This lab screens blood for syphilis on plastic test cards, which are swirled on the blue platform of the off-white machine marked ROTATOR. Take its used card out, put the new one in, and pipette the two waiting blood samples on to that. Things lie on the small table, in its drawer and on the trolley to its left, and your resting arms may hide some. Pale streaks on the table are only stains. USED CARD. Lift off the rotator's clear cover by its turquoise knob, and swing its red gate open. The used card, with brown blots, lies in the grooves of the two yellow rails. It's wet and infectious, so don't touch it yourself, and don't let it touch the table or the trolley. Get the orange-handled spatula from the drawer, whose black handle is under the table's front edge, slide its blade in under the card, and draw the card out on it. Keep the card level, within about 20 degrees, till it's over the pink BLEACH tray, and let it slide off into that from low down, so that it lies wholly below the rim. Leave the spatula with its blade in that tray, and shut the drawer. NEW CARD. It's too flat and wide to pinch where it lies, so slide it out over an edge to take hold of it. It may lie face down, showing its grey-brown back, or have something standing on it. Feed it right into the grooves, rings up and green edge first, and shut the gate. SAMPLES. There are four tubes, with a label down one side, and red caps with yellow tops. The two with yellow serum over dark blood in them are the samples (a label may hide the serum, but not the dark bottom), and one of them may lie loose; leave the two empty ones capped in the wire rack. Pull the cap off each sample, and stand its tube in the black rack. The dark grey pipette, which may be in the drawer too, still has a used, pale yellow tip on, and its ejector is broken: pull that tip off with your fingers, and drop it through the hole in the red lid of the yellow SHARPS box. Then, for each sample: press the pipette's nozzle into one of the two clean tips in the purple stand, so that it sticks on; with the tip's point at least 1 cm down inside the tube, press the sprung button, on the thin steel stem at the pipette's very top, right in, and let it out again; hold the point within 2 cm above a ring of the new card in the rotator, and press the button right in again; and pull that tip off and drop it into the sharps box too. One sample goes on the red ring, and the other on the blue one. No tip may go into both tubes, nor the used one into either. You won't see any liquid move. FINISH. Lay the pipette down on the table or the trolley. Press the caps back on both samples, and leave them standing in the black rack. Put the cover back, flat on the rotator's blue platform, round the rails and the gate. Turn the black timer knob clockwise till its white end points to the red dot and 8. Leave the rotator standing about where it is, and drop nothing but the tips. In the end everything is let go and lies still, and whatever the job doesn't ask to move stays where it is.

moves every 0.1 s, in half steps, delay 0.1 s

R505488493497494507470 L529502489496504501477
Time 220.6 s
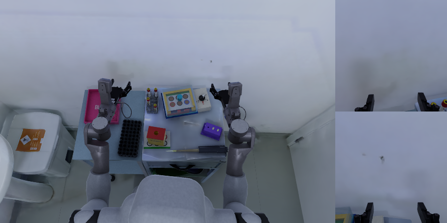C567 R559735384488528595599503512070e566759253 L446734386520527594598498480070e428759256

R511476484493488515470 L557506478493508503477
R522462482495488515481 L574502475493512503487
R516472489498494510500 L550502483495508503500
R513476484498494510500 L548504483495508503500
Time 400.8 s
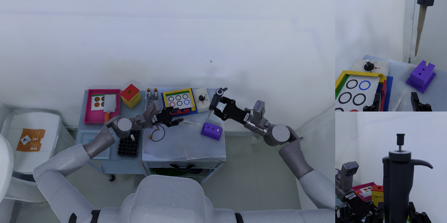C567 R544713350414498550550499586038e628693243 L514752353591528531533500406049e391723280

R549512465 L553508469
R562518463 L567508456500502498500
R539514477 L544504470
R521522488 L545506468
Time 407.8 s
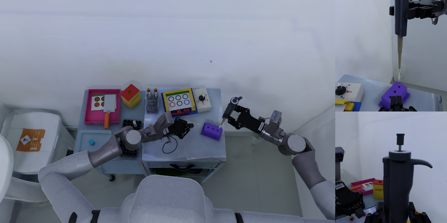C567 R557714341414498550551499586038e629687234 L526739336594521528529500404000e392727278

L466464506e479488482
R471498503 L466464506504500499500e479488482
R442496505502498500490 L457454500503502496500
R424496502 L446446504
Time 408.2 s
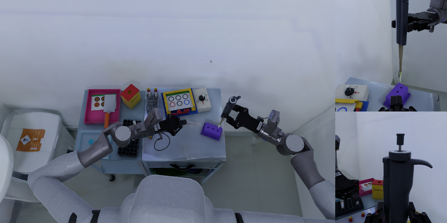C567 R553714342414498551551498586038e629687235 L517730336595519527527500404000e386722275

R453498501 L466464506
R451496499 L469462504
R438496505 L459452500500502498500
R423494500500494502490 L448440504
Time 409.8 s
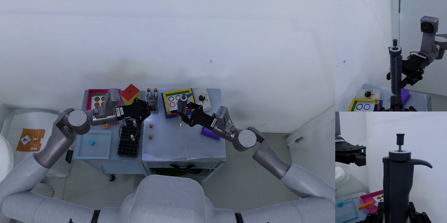C567 R509711342412499547547499588038e625702256 L488696337596515524525500403000e372702259

R453492491e485532528 L471460505
R454492487e483532525 L471460505504498499500
R439494486498496502490 L462448499
R425488478500492502490 L453436503502498498500
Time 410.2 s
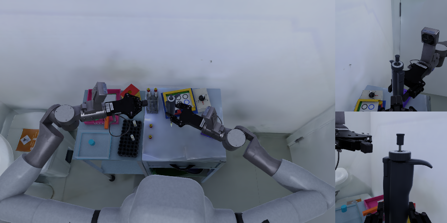C567 R498709341411499545545499589038e622707263 L481687337596515525525500403000e370698256

R453490489 L471458503e498498491
R454492487500496500490 L469460502503498496500
R439494488500496500490 L460454496
R424488482500492500490 L449444501
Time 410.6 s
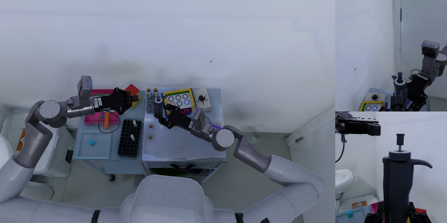C567 R487707338409499542542499591038e617712270 L473678337596513525525500403000e369696254

R454492487 L469462500
R455492491e468524529 L463468493503496494500
R440494493500498500490e454532538 L448468484502496490500
R425490486500494502490 L438468484503492493500
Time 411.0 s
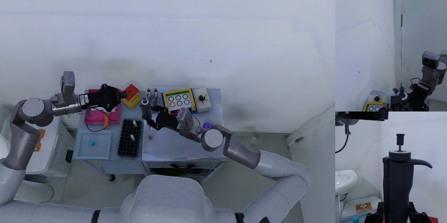C567 R475706336408499540540499592038e610716278 L465670336596509526526501403000e369692248

R429490489500494502490 L452498483501492492500
R433490487 L471524482501492492500
R445492490 L483540484499494494500
R455494489500496500490 L485532485499494494500
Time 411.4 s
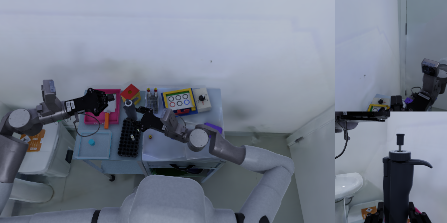C567 R462704333407499537537499593038e600721286 L457669332595502531531501405000e368683235

R471498494 L490520490
R484506499 L506516499
R490516500 L518512503
R490516500 L520510504
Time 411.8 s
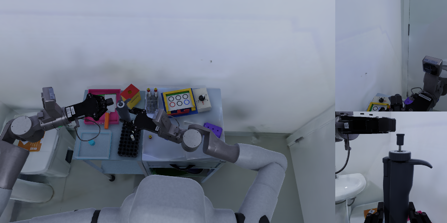C567 R457704332406499535535499594038e595722289 L456673331594500533533500406000e369679230

R492514500 L516508503
R492512499 L514506503
R494514499 L514506503
R494514499 L514506503
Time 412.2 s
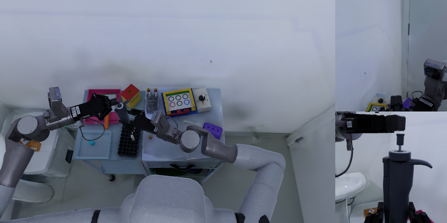C567 R456706332406499535535499594038e594723290 L459675333594500533533500406000e369680232

R494512501 L512506500
R496506501 L508502500
R498504502 L504500499
R498502500e495510495
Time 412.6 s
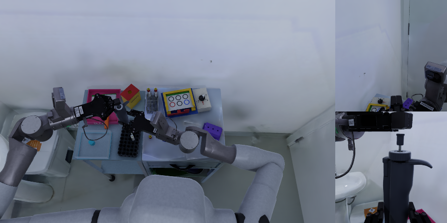C567 R455708332406499535535499594038e594723289 L461676333594500533533500406000e368681234

hold
hold
hold
hold
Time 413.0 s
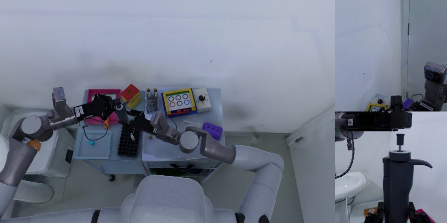C567 R455708332406499535535499594038e593724289 L461676333594500533533500406000e368681234

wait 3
R498510502 L498508500
R496518501 L494518499
R494526499 L494526501
R494526499 L494528501
R496528499 L496528499
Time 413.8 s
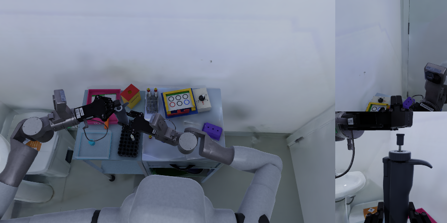C567 R454711332407499536536499593038e593726288 L460679333594500533533501406000e369681233

R498530498 L498530500
R500532498 L500532500
R500532500 L500532500
R502520502 L500532502
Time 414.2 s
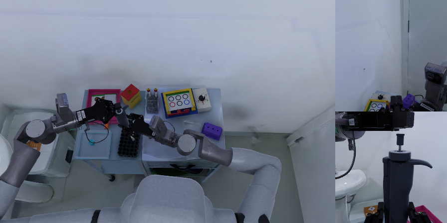C567 R453716332406498535535499594038e593727287 L460684333594500533533501406000e369680233

R502510500 L502530502
L502518502
L500516502
L500518502
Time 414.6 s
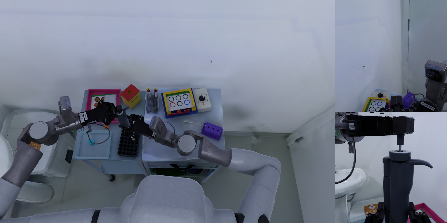C567 R454719332406499535535500594038e593728287 L460688333594499533533501406000e368681234

L500522500
L498522500
L498522502
L498522502
